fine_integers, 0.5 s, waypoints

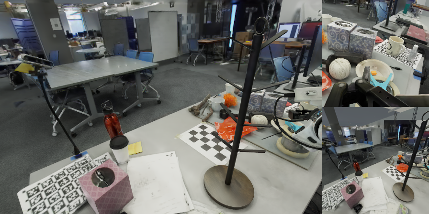R 483 -259 240, 30 -92 -24, -91 -35 20, 87. Camera 440 469 542, 70 -55 -46, -64 -77 -6
48349,-25857,23959,17190,-9920,11557,8682

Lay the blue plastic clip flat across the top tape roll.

done
